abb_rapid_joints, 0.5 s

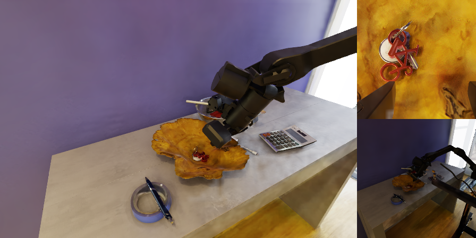R joints 54 143 121 -43 14 38, 375 442 84, 44 19 -88, 24 -97 -9, 49. Camera 67 745 405, 75 -42 -51, -51 -86 -5
MoveAbsJ [53.8,142.7,121.0,-43.4,14.1,38.3], vmax, fine, tool0;
g_MoveTo 49.1;

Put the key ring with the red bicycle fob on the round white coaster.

MoveAbsJ [54.2,151.7,125.2,-31.4,15.5,28.2], vmax, fine, tool0;
g_MoveTo 49.7;
